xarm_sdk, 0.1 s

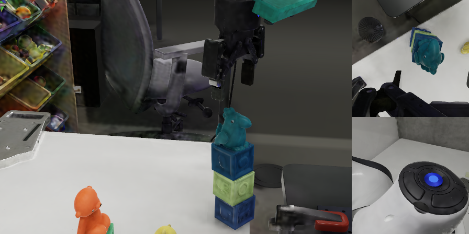R 296 -284 259, 0 0 -100, 53 85 0, 88. Camera 295 493 569, 12 -90 -42, -99 -13 0
arm.set_servo_cartesian([296.3, -284.4, 258.6, -179.9, 0.2, 148.3])
arm.set_gripper_position(850)

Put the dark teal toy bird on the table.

arm.set_servo_cartesian([295.0, -279.4, 227.4, -179.9, 0.1, 147.0])
